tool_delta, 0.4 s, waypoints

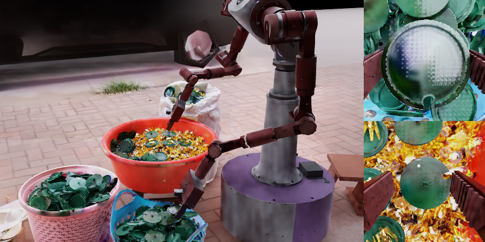R -68 813 2148, -44 89 9, 6 -7 100, 54. L -20 924 1467, -50 87 -5, -10 0 100, 76. Camera 1284, 0 34 94, 100 0 0

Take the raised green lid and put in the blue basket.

R496500510499499501478 L496500507500500499487
